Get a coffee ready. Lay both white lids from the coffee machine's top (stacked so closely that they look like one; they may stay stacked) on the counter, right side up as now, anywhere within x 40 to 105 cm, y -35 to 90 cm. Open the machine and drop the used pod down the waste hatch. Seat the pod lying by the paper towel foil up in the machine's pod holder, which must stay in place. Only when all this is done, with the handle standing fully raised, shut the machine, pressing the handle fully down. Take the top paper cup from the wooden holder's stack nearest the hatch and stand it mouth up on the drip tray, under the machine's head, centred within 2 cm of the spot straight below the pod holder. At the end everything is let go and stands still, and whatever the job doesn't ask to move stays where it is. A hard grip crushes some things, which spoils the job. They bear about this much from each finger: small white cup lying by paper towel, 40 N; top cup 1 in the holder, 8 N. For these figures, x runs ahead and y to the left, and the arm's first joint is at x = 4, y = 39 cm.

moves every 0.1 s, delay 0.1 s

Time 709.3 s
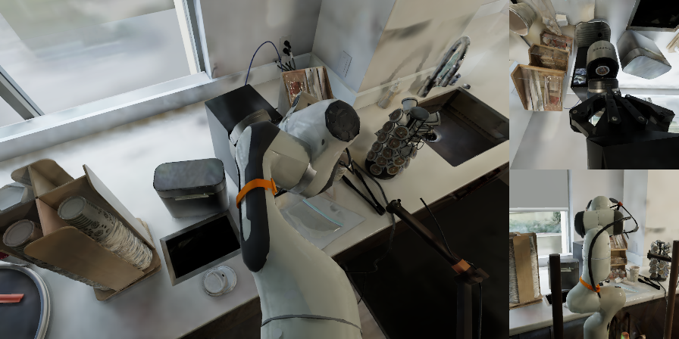C555 R506642373471577557411501454000e509601218

R503507502496500499500
R502505501496499499500
R502503501497499499500
hold
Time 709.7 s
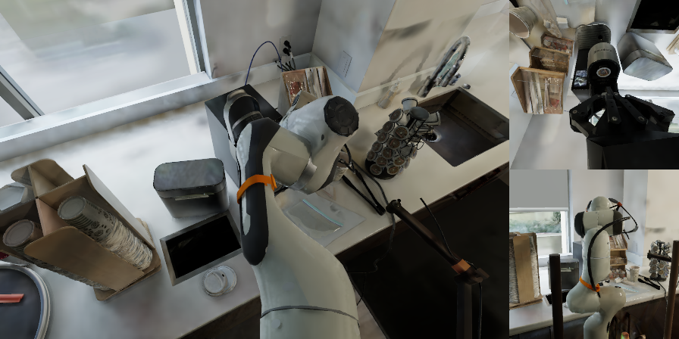C555 R507643373472579555411500454000e508601220

hold
hold
hold
hold
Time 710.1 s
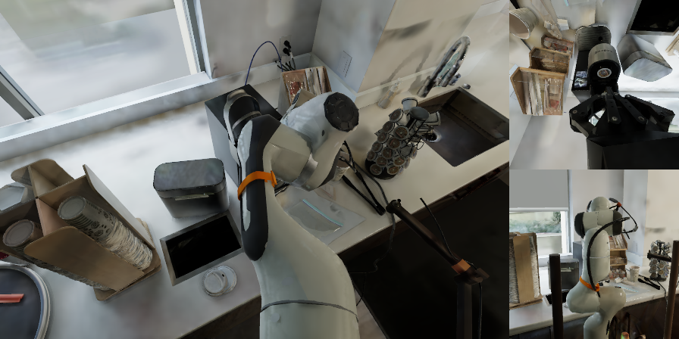C555 R507643374472579554411500454000e508601221

hold
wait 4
R496510503498504499529
R493519508496508499529
R489529513494511498540
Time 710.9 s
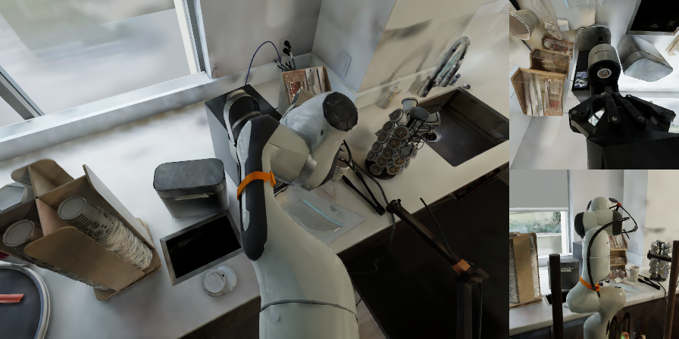C555 R506646374475581552410499457018e508602222

R486535518493512497540
R486536522494513497539
R487532525496512497529
R490521522499509498519
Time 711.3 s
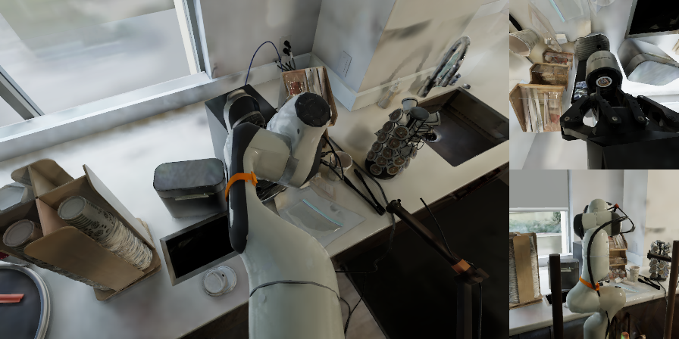C555 R503656377482586547406498467052e506603226

R493516520500506498509
R494513518501505499500
R496508515502503499500
R495509515503502499500
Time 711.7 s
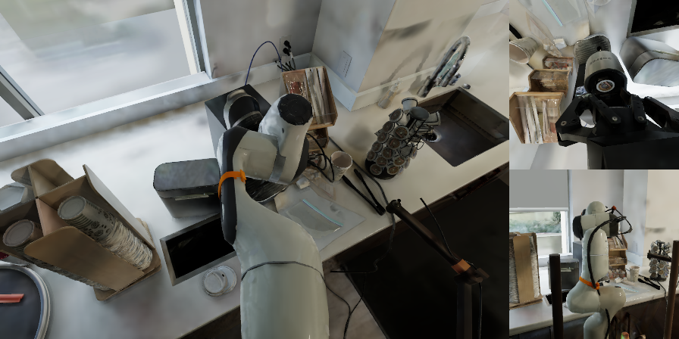C555 R502661380485588546404498472062e505605231

R495509515503501499500
R495509514503501499500
R495506513
R495505512503501499500
